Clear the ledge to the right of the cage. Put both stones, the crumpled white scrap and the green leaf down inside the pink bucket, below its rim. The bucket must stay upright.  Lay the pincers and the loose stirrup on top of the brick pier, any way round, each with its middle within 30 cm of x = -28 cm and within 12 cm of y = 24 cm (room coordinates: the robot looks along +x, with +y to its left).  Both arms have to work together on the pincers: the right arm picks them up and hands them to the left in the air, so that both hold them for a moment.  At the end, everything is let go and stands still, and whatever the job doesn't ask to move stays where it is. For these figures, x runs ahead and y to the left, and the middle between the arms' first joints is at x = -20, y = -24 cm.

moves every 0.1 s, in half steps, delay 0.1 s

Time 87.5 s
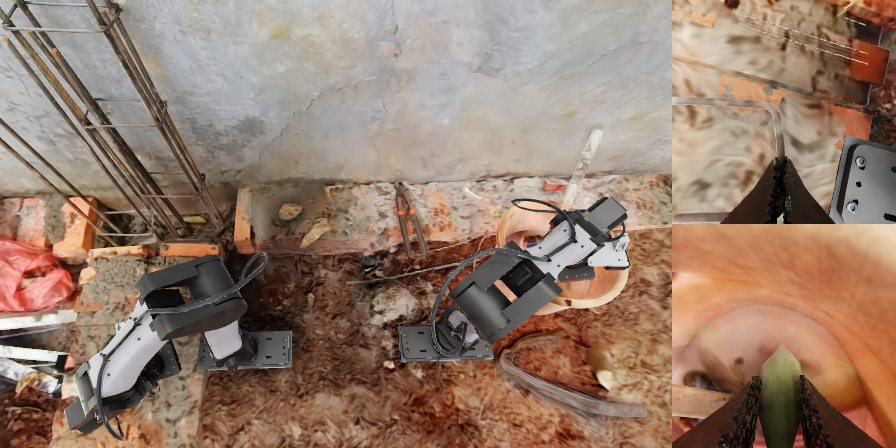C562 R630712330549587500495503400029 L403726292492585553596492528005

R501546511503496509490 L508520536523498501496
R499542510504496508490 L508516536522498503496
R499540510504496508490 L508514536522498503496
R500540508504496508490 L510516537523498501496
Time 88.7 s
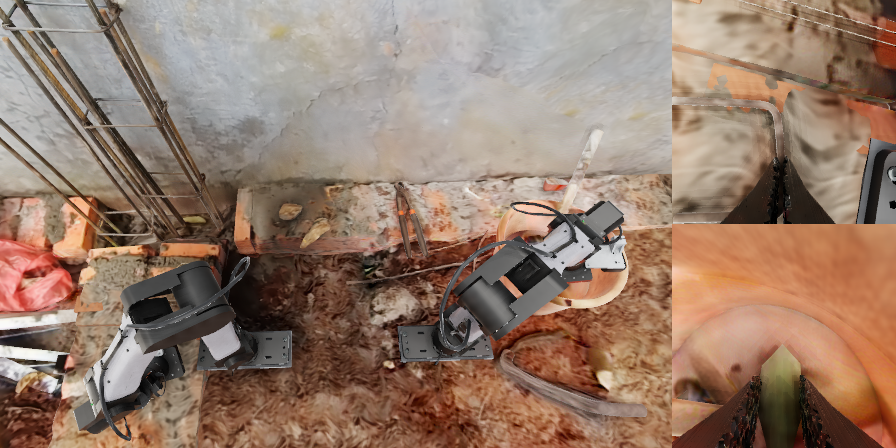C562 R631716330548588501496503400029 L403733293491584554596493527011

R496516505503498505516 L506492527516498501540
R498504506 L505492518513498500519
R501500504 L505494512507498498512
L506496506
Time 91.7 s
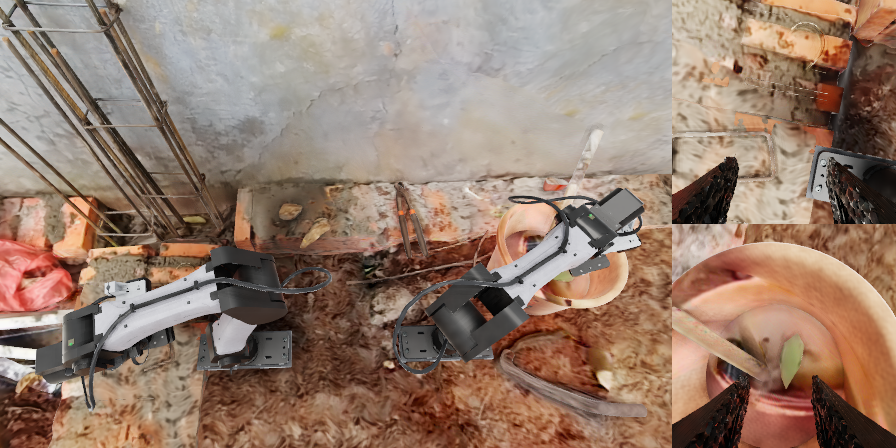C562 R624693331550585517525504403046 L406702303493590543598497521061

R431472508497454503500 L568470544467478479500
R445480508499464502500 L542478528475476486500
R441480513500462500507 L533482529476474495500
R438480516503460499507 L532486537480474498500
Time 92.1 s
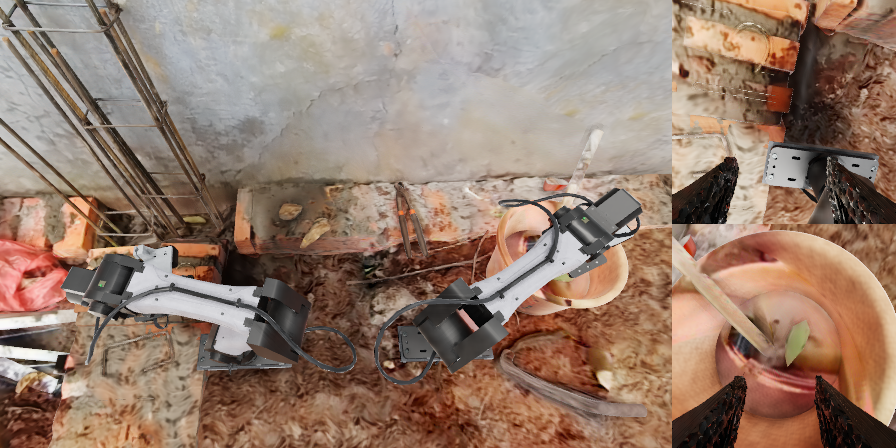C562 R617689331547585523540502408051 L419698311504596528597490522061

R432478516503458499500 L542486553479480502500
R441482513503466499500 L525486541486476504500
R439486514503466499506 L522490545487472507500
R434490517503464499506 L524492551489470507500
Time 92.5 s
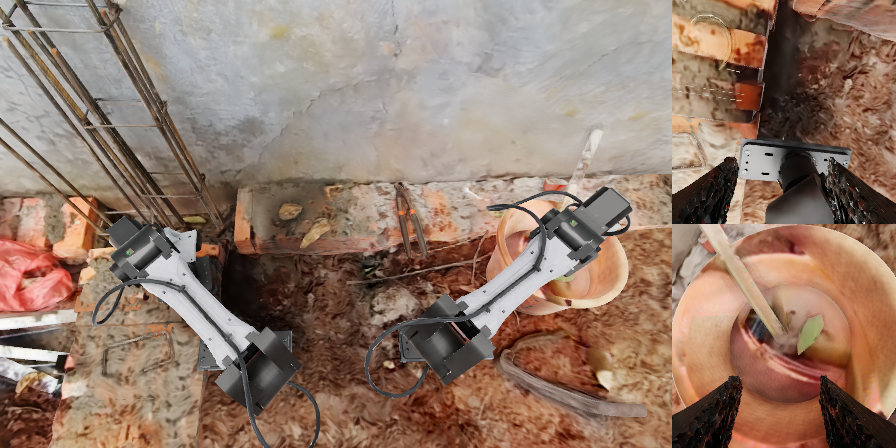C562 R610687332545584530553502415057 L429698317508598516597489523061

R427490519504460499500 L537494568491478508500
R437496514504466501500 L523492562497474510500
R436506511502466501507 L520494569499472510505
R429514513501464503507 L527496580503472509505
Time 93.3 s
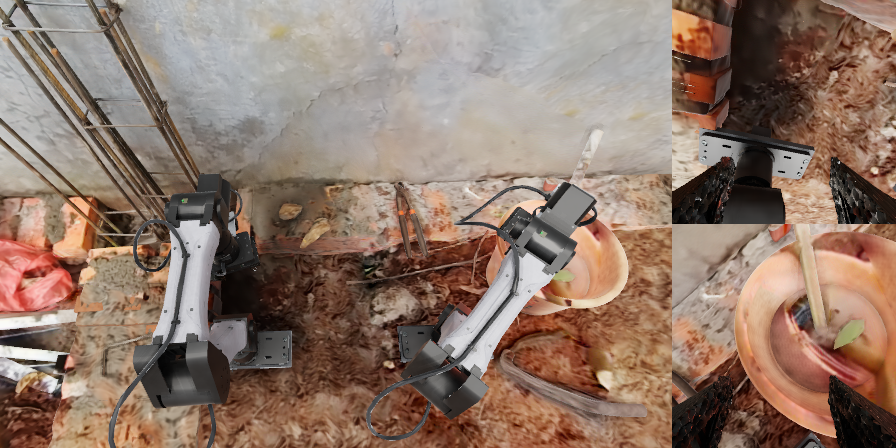C562 R595683338538581545575501434070 L445701327506600497595495532066

R419536512499464502500 L561498601513486504500
R437530506499476502500 L549498593516486503500
R442532505499480502507 L553500592516484503500
R444538505500480500507 L562502591516486501500
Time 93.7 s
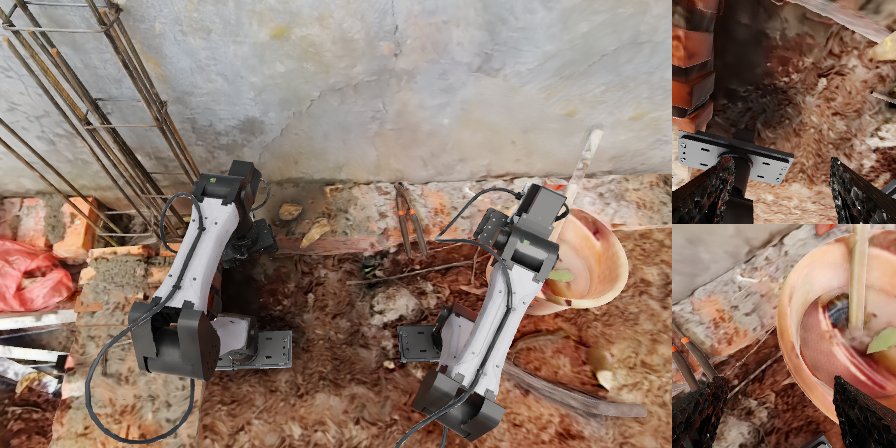C562 R584686341529580552586502449076 L453702334504600493593498536066

R434546509498476499500 L576504597515488500500
R451536508501484498500 L562504589515488500500
R456532513505486497505 L567502588515488498500
R457536518507486498505 L576502587515488498500
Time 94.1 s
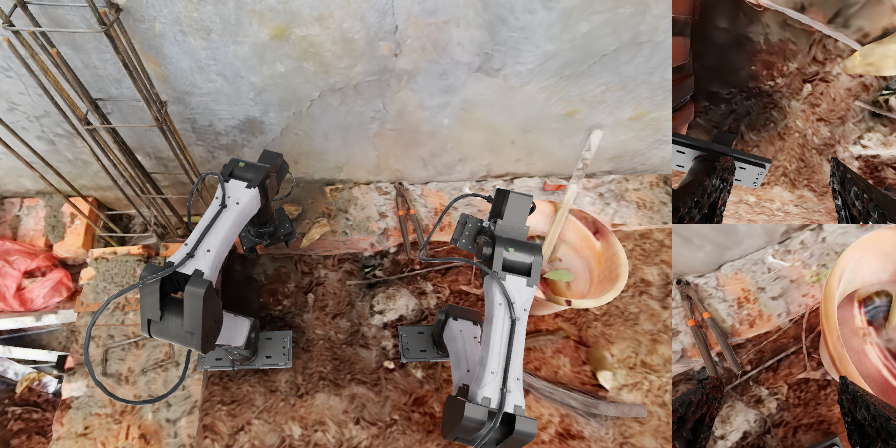C562 R573691342521582554593501463082 L461704341503600491592501540066

R446542525509478497500 L589504591513490498500
R459530523509484497500 L576506578513492498500
R463532526511486497500 L577504576514490496500
R459534531513484498500 L584502574514490496500
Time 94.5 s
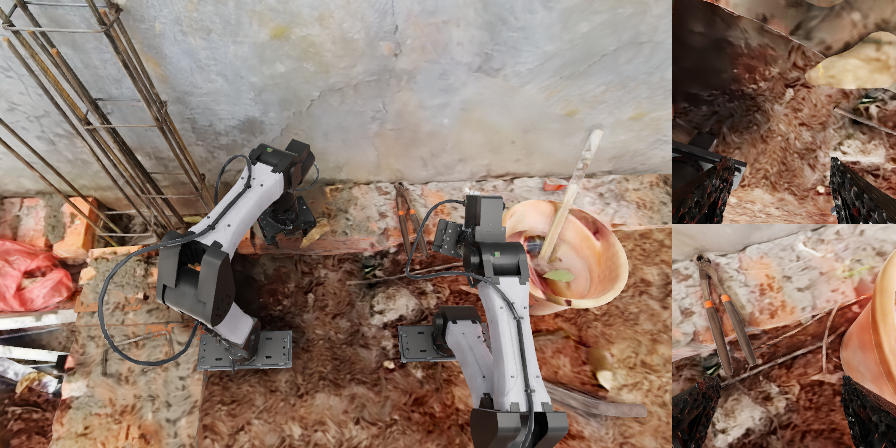C562 R565697344514582555597500475085 L471705348501600490590503543066

R448546532513478500500 L599502579512490495500
R459536529513484500500 L585506569512492495500
R463536532513484500500 L585506564509490497500
R461542536513482500500 L590502562509490497500
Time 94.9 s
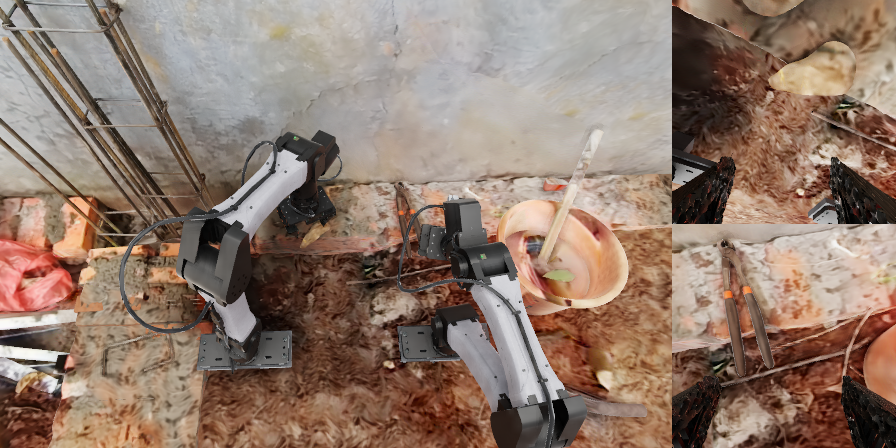C562 R557704347508581558599499487085 L481706354501600491589503546066

R455554538511476499500 L602500563508492496500
R461546532510478501500 L584504547505492497500
R467536532512478502500 L571504535503492499500
R471526531514478502500 L561502525502492501500
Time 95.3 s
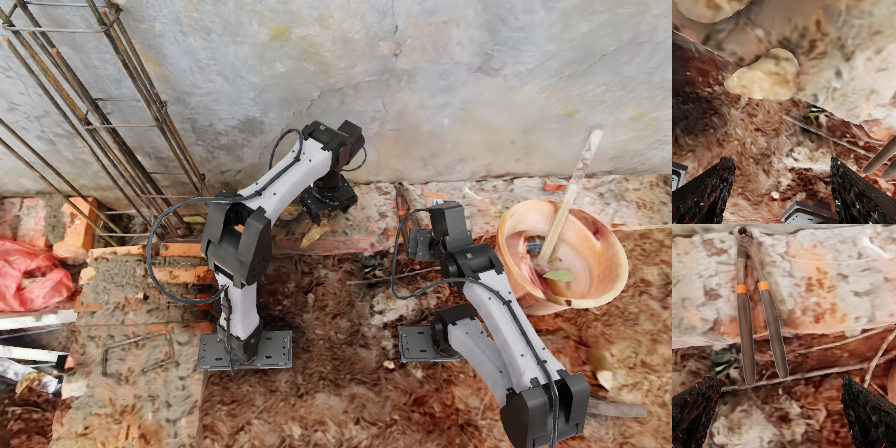C562 R553712351504580560600499496085 L494705362502600494587502550066

R471528526510476501500 L561500525502494501500
R472528523508478502500 L557502520
R475524519508480502500 L549504517
R476522516507480504500 L541506515500496500500
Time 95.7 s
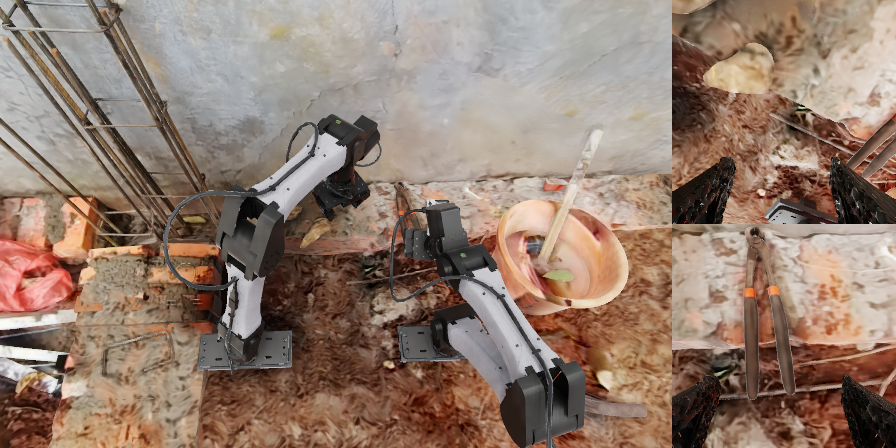C562 R551715353501579561600498502085 L500704364502600494586501551066

R479518512507482504500 L537506516
R480518510507484504500 L538508514
R482518509505484504500 L538508514
R485520508506486502500 L539510514
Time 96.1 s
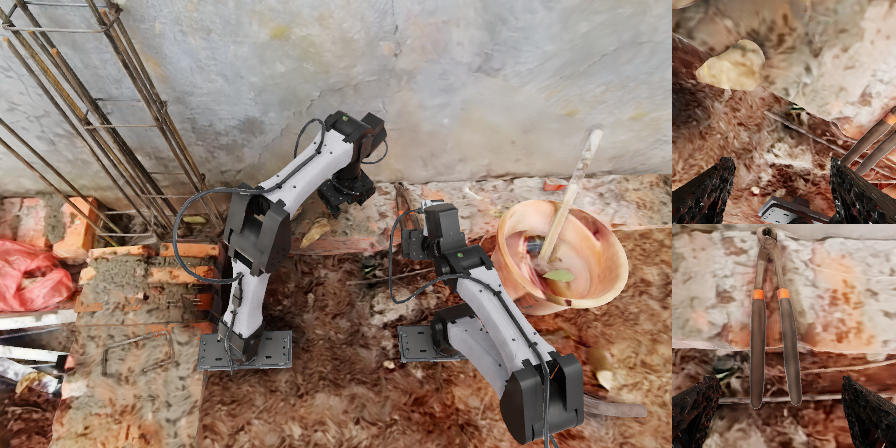C562 R549717355497578562600498507085 L502703365502600493585502553066

R486518506504488501500 L536510513
R488514505503490503500 L530510511
R489510503503490503500 L524510510
R489508503505490504500 L524510510
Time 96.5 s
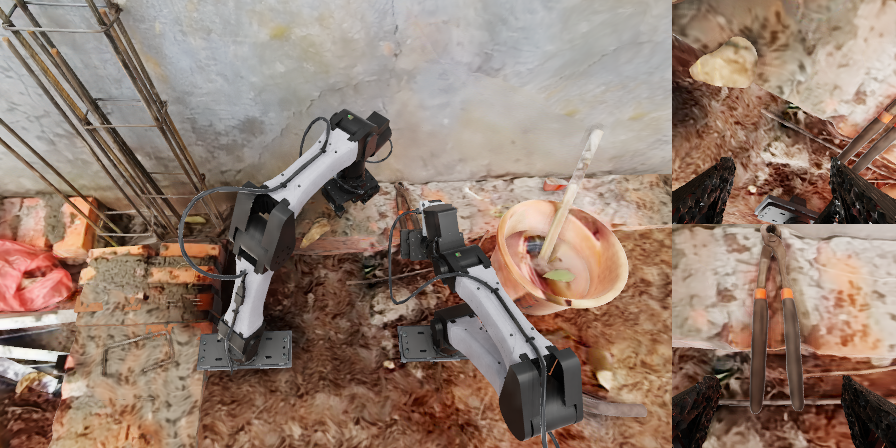C562 R548719355496578562600498509085 L504703366501600493585503553066

R491508501505492504500 L524512510
R492508500503492503500 L526512512
R494506500501494503500 L520512508
R493502502 L516506509
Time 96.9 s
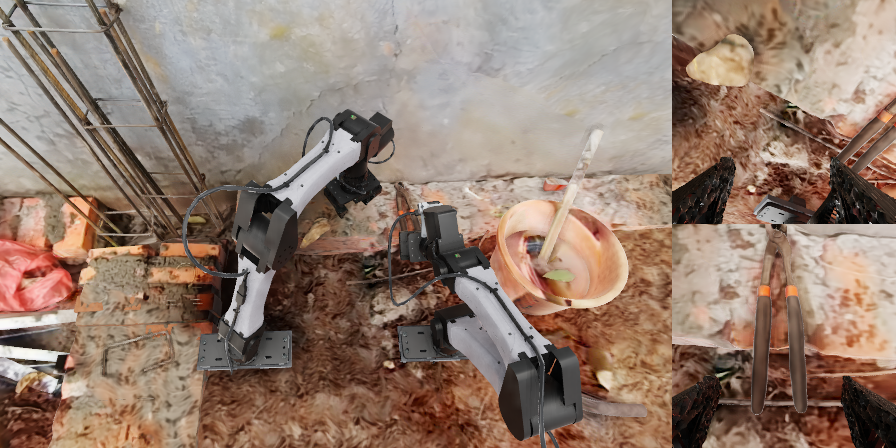C562 R548720355494578562599499512085 L506705366501600492585504553066

R496500501 L510502509
L507498511
L506500508
L505500506
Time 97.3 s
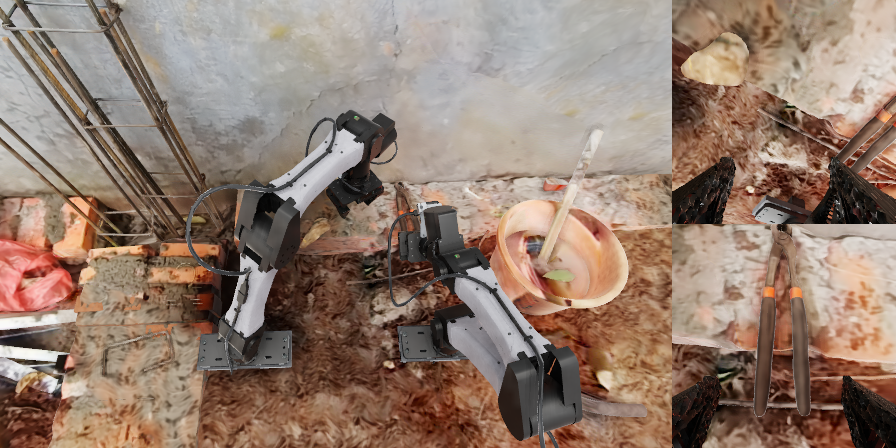C562 R547720356493578562599499513085 L507705366501600493585503553066

L505500506
L503500503
hold
hold
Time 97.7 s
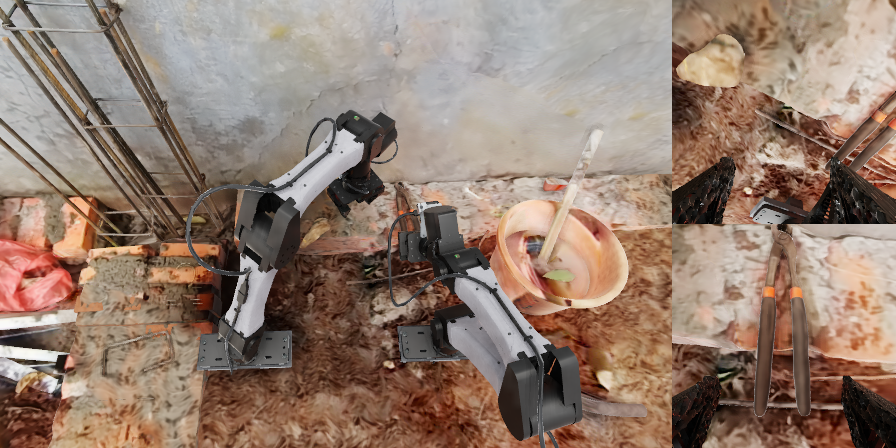C562 R547720356493578562599499513085 L507705367502600494585502553066

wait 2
R498528512
R497554524
R497552524
R495550530
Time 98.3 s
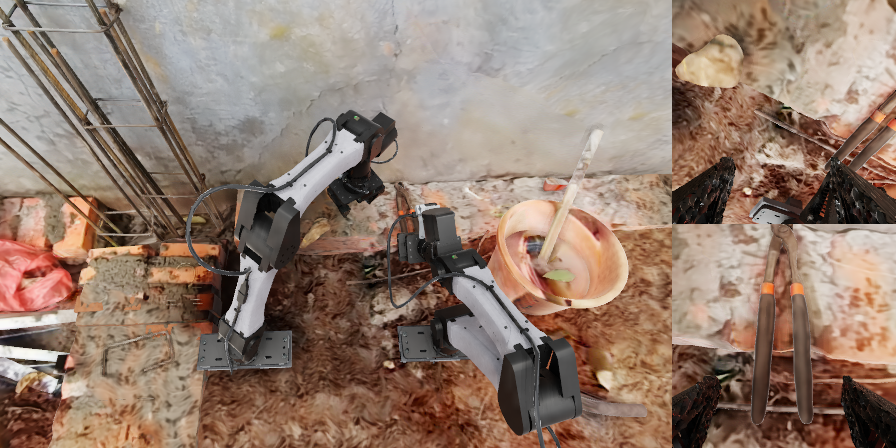C562 R547726356493579561599499513085 L507705367502600494585502553066

R491538541508500500500
R491528543512500502500
R493522536510500503500
R494506525510500503500
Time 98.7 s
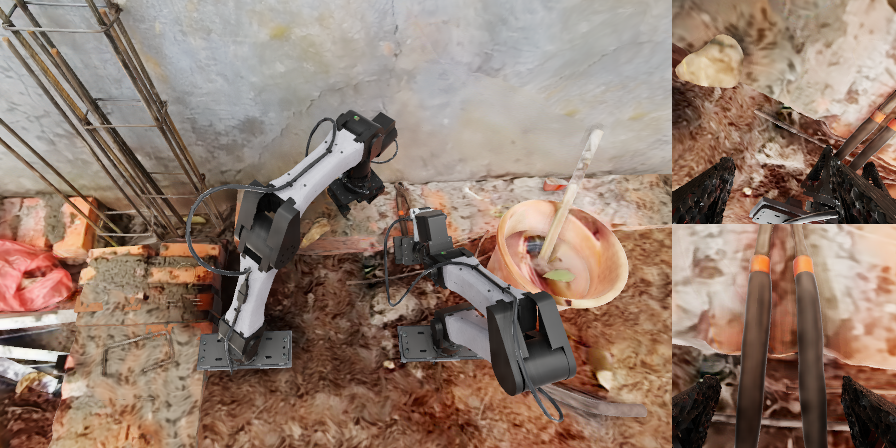C562 R547736358494581558599498513085 L507705367502600494585502553066

R494490525511500504500
R497492516508500502500
R500500508
R501502504
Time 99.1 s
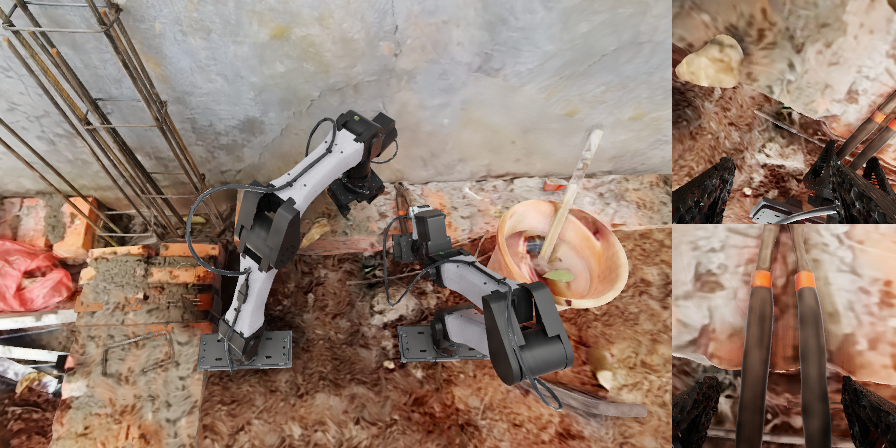C562 R546734361493578562599498513085 L507705367502600494585502553066

R501504503
R500504500
hold
R500502500500500500460
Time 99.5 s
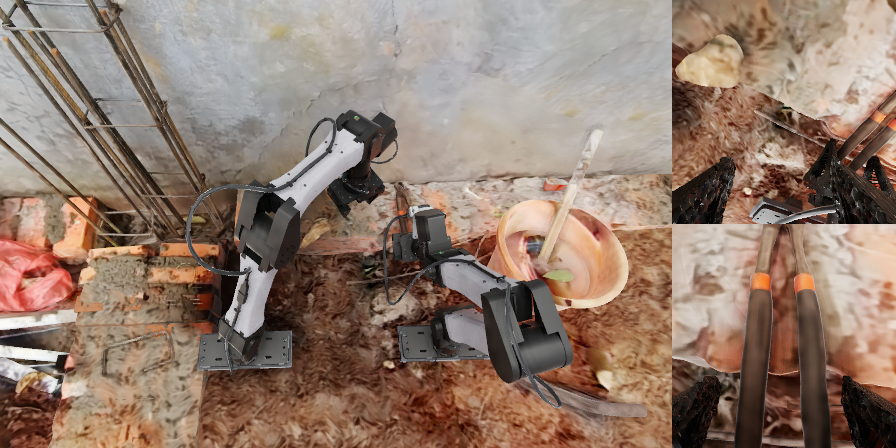C562 R546735362493578562599499513085 L507705367502600494585502553066

R500502500500498500460
R500502500498500499460
R500502500498498499460
R501502498498500499460
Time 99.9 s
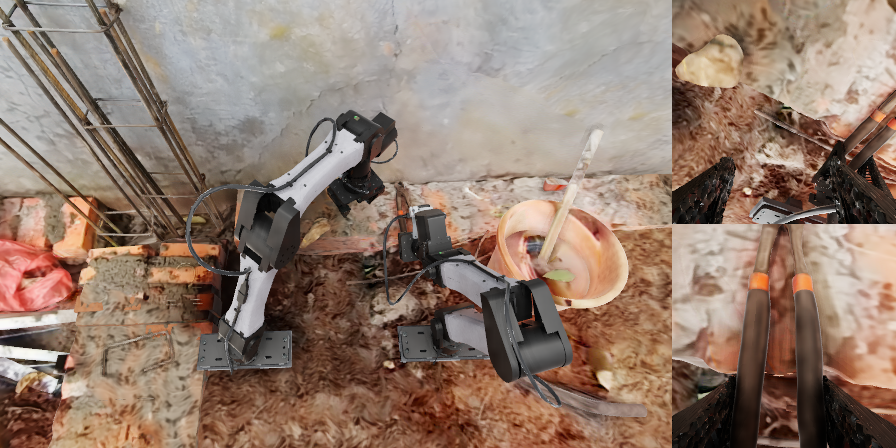C562 R546735362493578563599499513056 L507705367502600494585502553066

R499502497498500499460
R499492497
R501482498
R501458498
R501434498
R499408496
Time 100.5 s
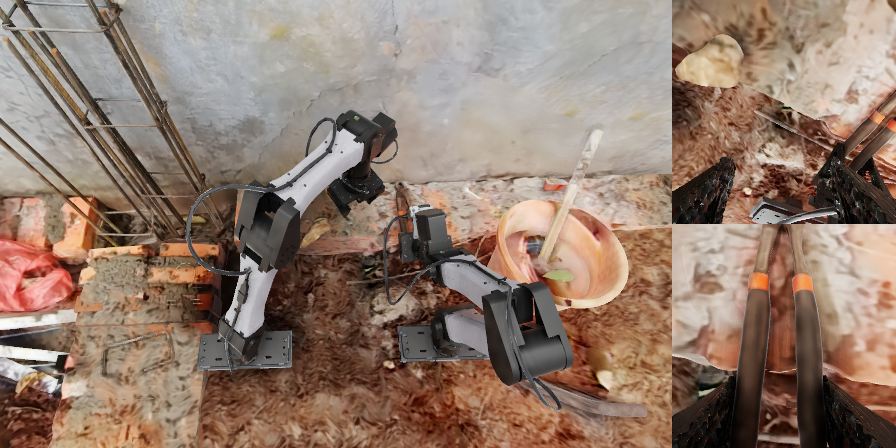C562 R546733360493580560599498513056 L507705367502600494585502553066

R498386499
R482394484508490502490
R465414464506480502490
R469444465504480501490
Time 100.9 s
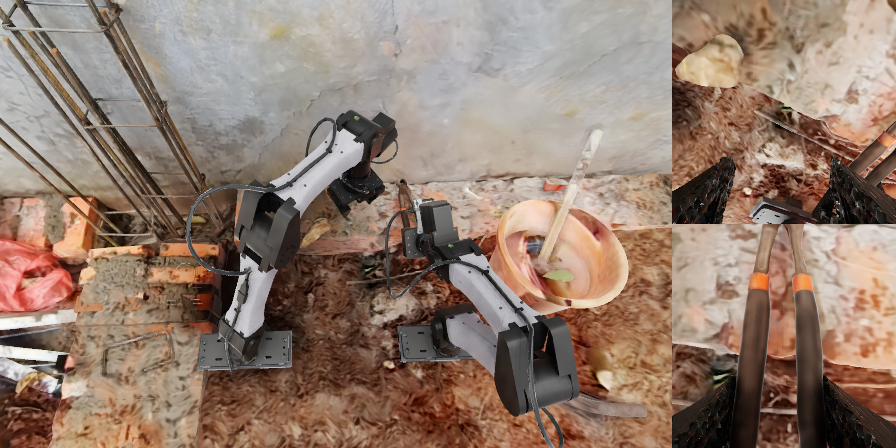C562 R546723358492581558599499515056 L507705367502600494585502553066

R453462464500474500490
R440464471502470501490
R421458484512464502490
R420450500517468505490
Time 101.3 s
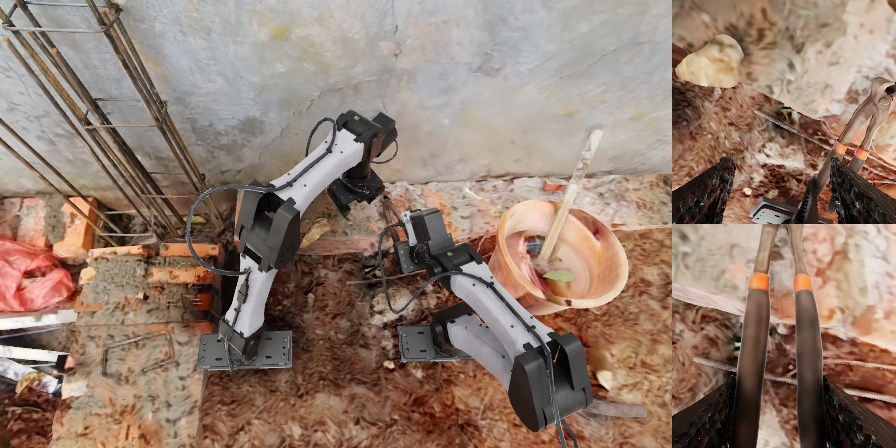C562 R539724348485586549595499531056 L507705367502600494585502553066

R430448516522478509490
R440444525524486512490
R444440533526490512490
R446436538527494515490
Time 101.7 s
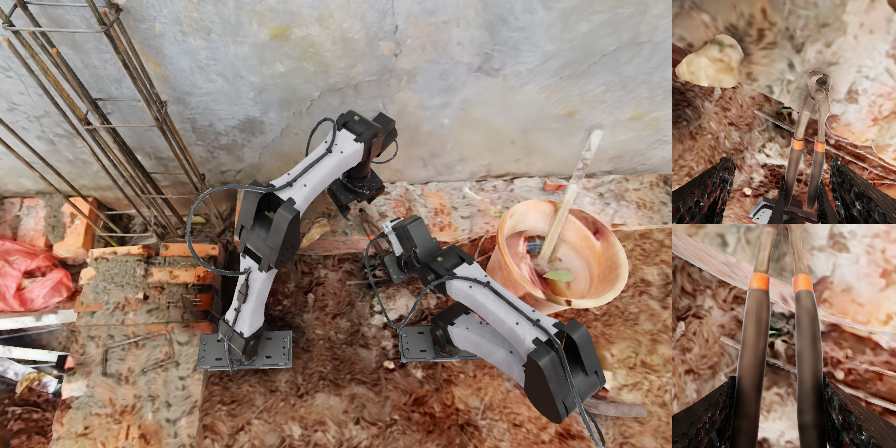C562 R530726343477587544588499548056 L507705367502600494585502553066

R449432543529498515490
R454428546529500515490
R455428549528502517490
R457428549528502517490
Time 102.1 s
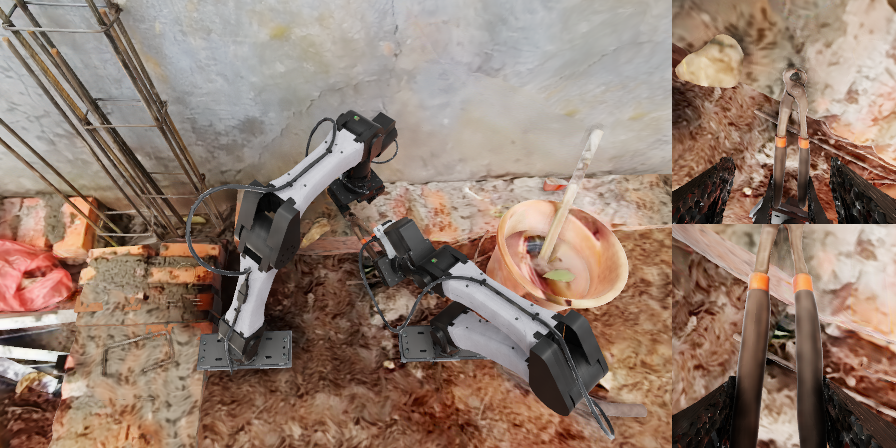C562 R526725342475587543585499552056 L507705367502600494585502553066

R456430547528502517490
R457430545528500517490
R461430544528502517490
R467432546528506517490
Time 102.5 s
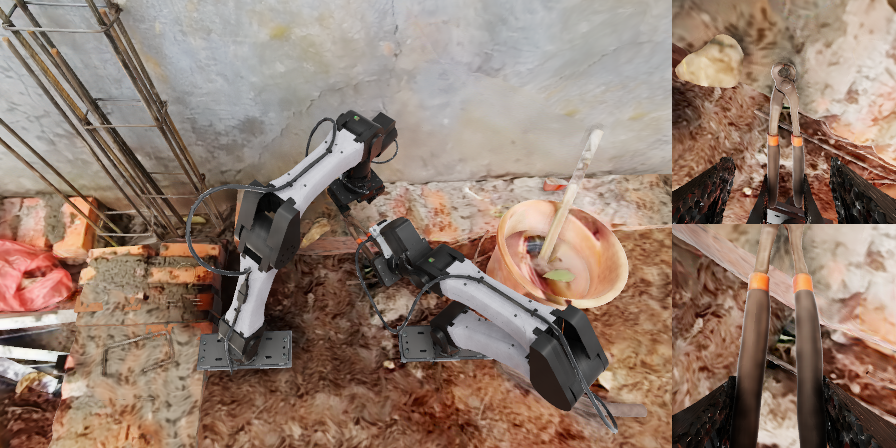C562 R524725342473586543584499555056 L507705367502600494585502553066

R469432545526506517490
R471434545526506517490
R473434546527506515490
R471434545527506515490
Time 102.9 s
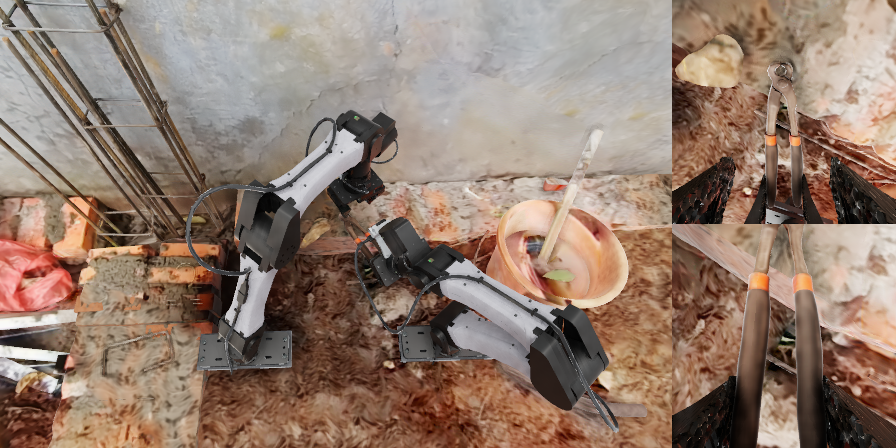C562 R523724342472586543584499555056 L507705367502600494585502553066

R474438542525506514490
R482454532519506512490
R493474517510504507490
R498490506
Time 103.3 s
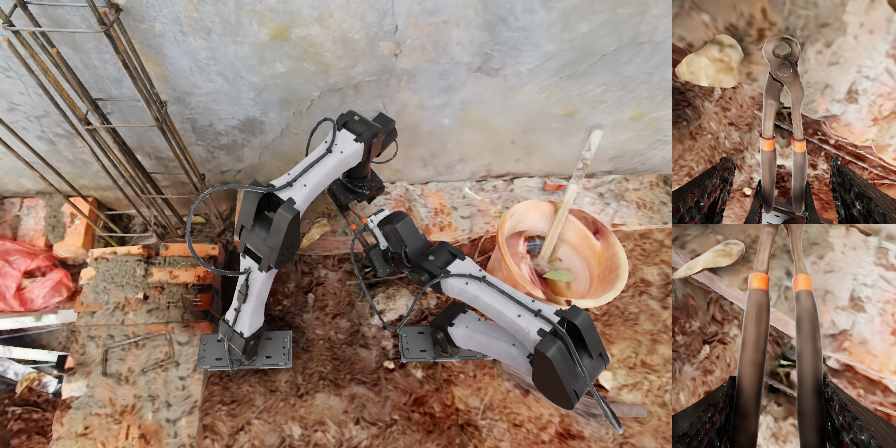C562 R520717348469579552585498553056 L507705367502600494585502553066

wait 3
L500520500
L501534503
L503546503500502500500
L503536503
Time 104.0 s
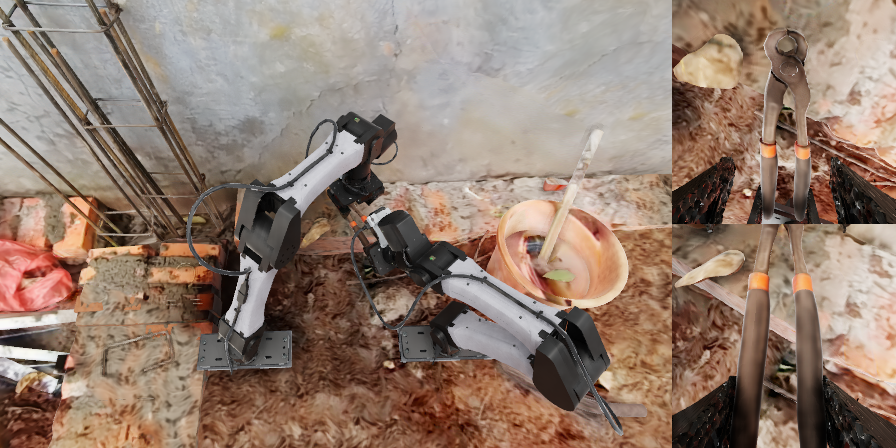C562 R520716348468578554585499552056 L507707367501600493585502553066

L505532506
L505532506
L503532503502504501500
L501530503
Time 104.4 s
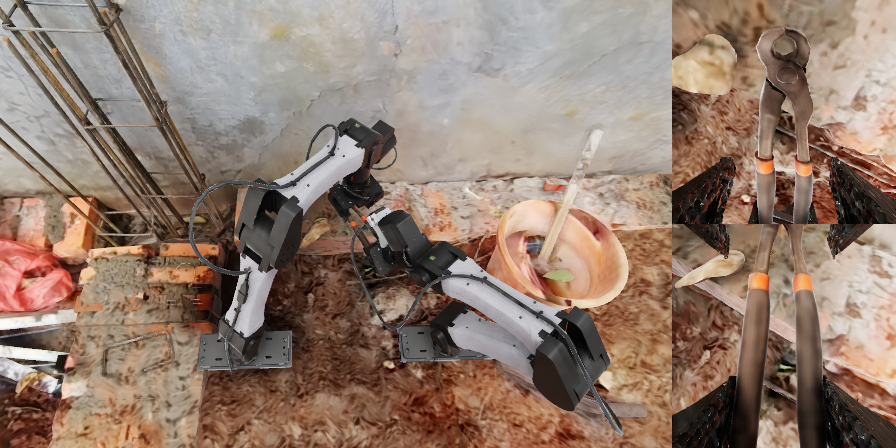C562 R520716348468578554585499552056 L507711367501600493585502553066

L501528503
L499530502
L499532502
L499526502
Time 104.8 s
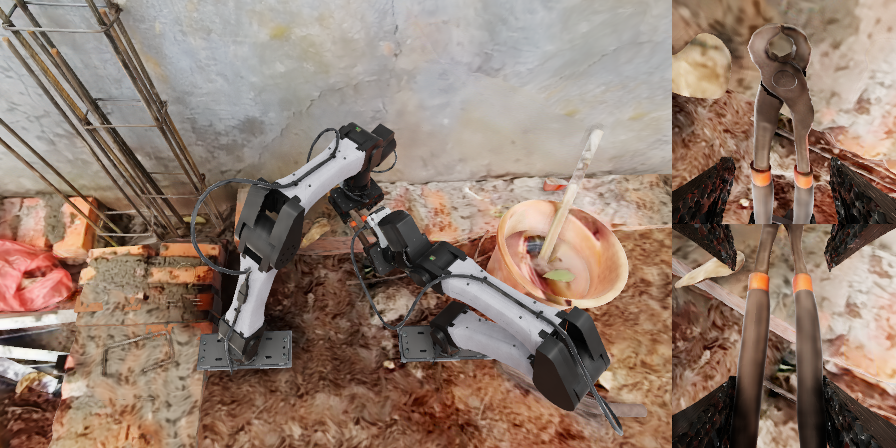C562 R520716348468578554585499552056 L508713367502600494585502552066

L499520502
L499516502
L497516501
L498516499
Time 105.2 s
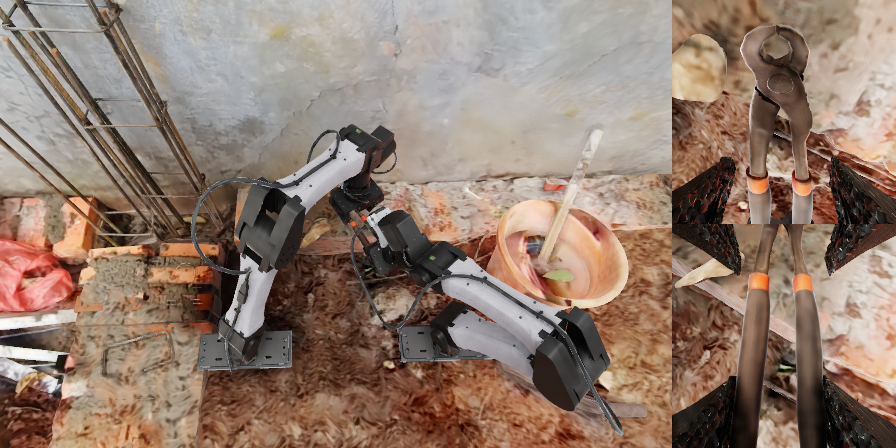C562 R520716348468578554585499552056 L508714367502600494585501552066

L496516499
L496512501
L497508501
L499504504
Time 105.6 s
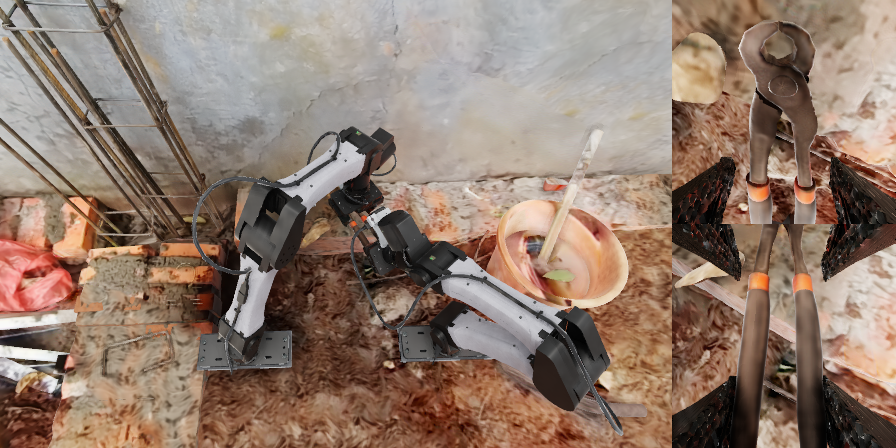C562 R520716348468578554585499552056 L508716367502600494585502552066

L497504501500502500460
L497504501499502502460
L497502501499500502460
L497500501500500500460
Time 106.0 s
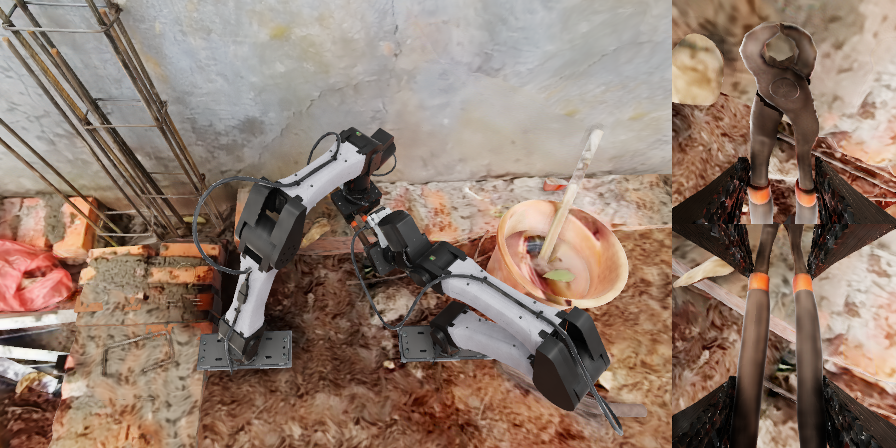C562 R520716348469578554586498552056 L508716367502600494586502552046

L497500501500500500460
L497500501500500500460
hold
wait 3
R501502498500500500531
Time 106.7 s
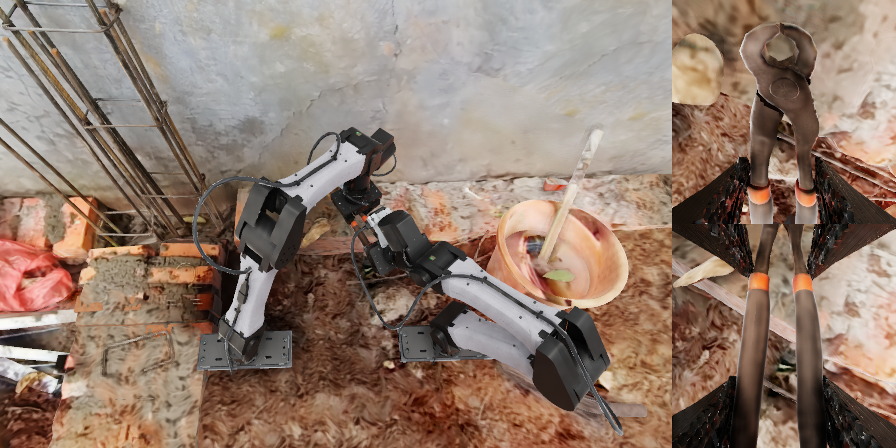C562 R520716348469578554586498552056 L508716367502600494586502552046

R501502498500500500531
R501502498500500500527
R507516492 L503492499
R511524487494500494500 L504486501
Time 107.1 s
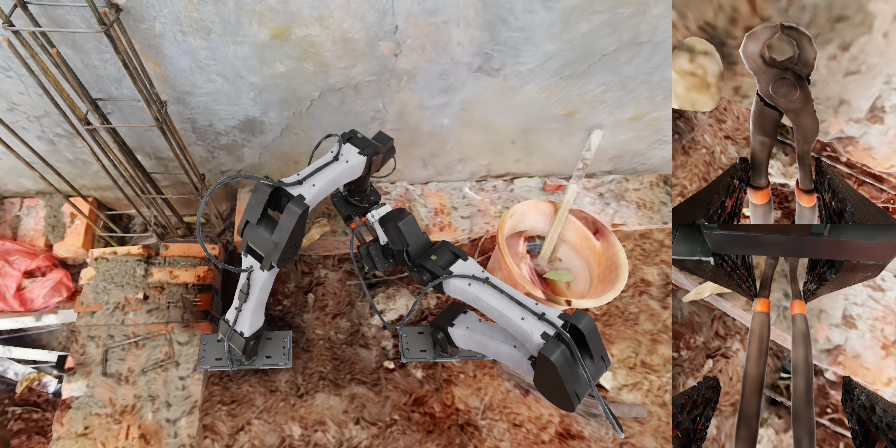C562 R519713350467575556586499552086 L507718367500600493586504550046

R511524487492500493500 L504486501
R510524488494500494500 L504486501
R510524488494500494500 L506486500
R510524488494500494500 L504486499
R519510474494500494500 L504486501
R524492464495500496500 L504486501
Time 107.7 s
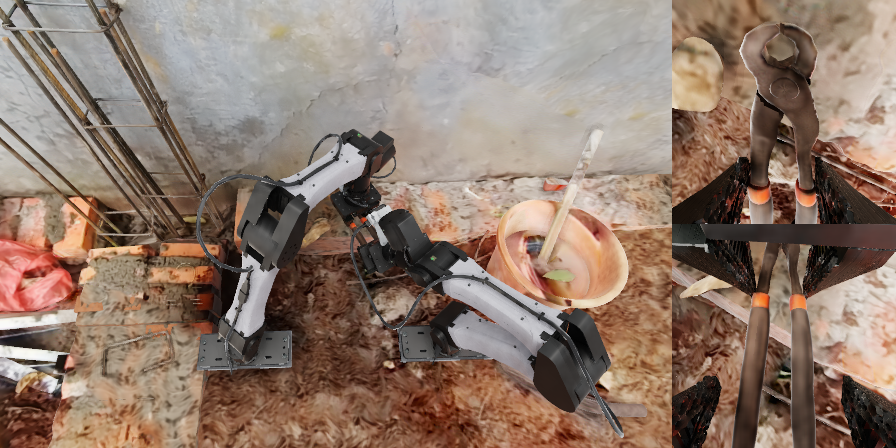C562 R519715349467576556586499552086 L507718367500600493586504550046

R530474451 L476488490506494500490
R536466444 L448490479511490504490
R532476458495502496500 L448492479511490504490
R524480476494512494500 L434492484513488506490
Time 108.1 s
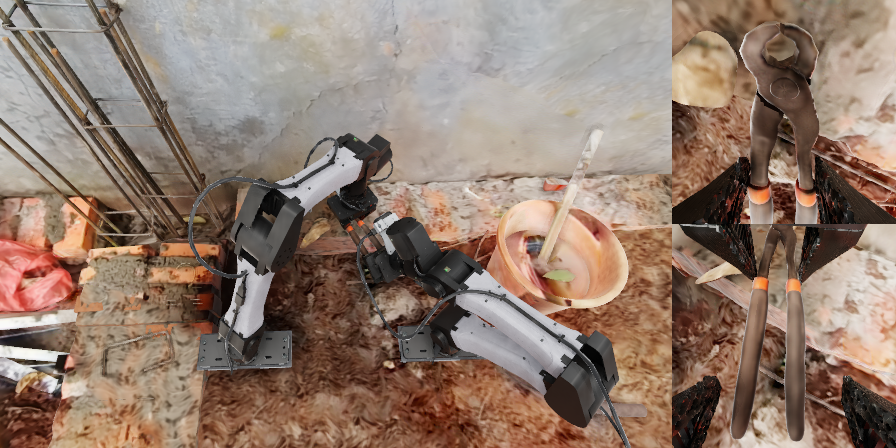C562 R522711342465576554584500555086 L504718364500600494586504552046

R518478491494522494500 L429496492517486505490
R511474497494528494500 L413504483518484510490
R513478504495528494500 L432502489514488509490
R516478509497530495500 L435498494516488509490
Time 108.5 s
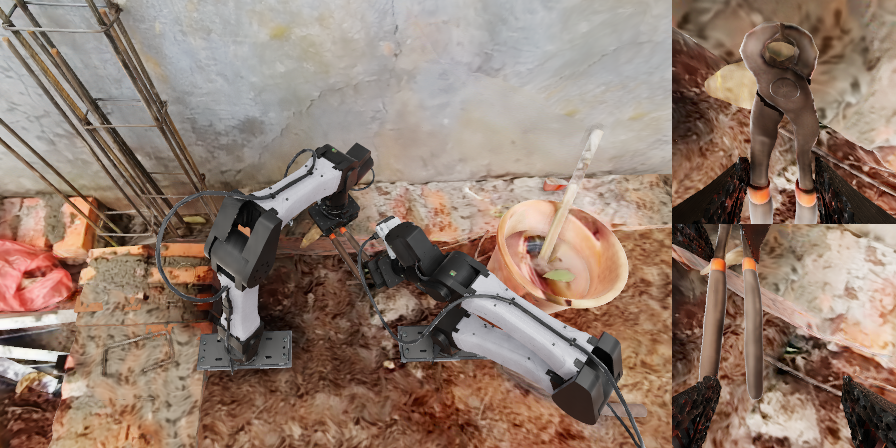C562 R523709339468579553586500551086 L493717359497600498582504557046

R516478509497534495500 L432502496517488507490
R512474508497536495500 L412506485517486512490
R512474510501530496500 L430502491513488511490
R511476512501532496500 L430498495513488511490
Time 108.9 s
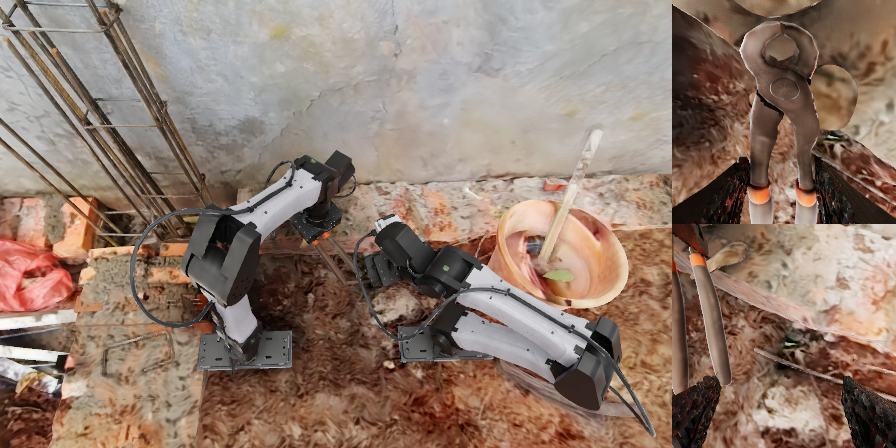C562 R522708338476582553591500541086 L481717355494600504578503562046

R511476512501532496500 L427500494513488511490
R507474513499534496500 L409504484513486512490
R509478511501530496500 L426502489511490512490
R509478511501530496500 L429500492511494512490
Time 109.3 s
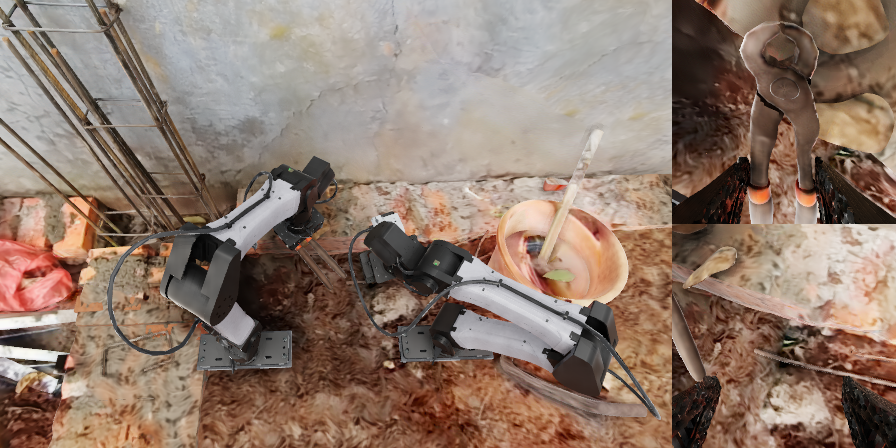C562 R521707339483583553595500531086 L470716352491599508572501569046

R508480513499532496500 L423502491511494512490
R504476514499534496500 L407506483508494513490
R506476514503528497500 L426502487507496513490
R504482514501528496500 L428500490507498513490
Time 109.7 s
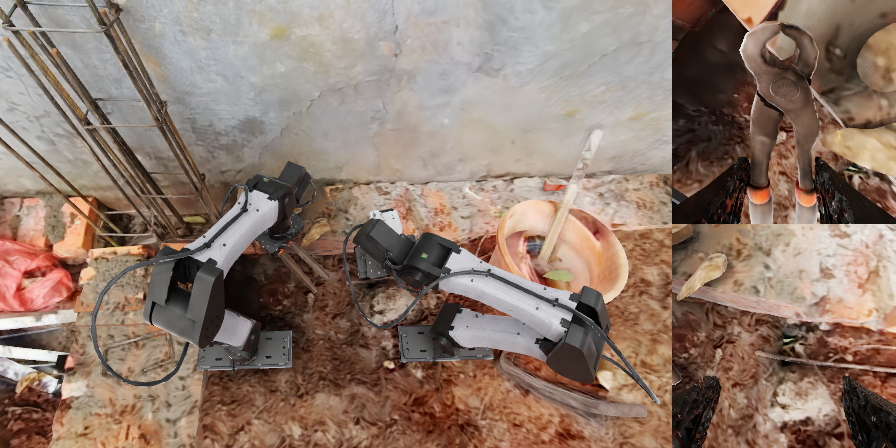C562 R520706339488585552598500522086 L461715350489599511568500573046

R504484514499530496500 L422502488506498514490
R495478517501532496500 L406504479504496514490
R498480514501526496500 L424504487504498514490
R500484515501528496500 L426502487504500514490
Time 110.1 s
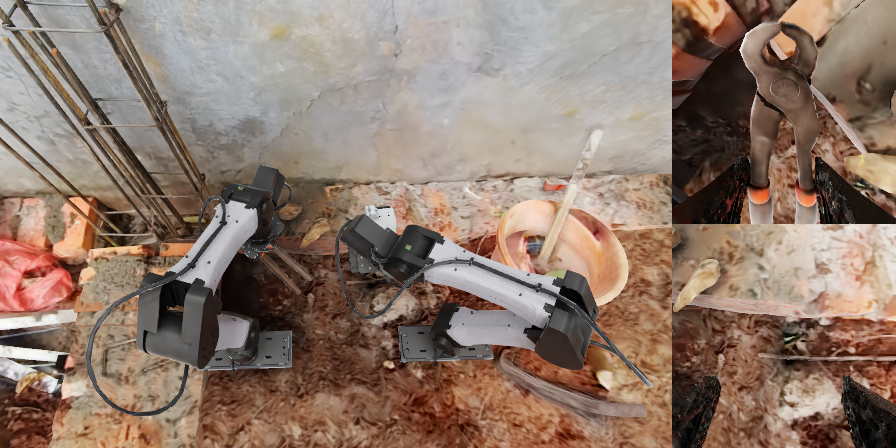C562 R518706340494587550599500512086 L449714347486598513564498577046

R498484518502530494500 L423504484502500513490
R492486520500532494500 L408504480500498513490
R497486518502526494500 L428502488501500511490
R497488518502526494494 L430502489501504511490
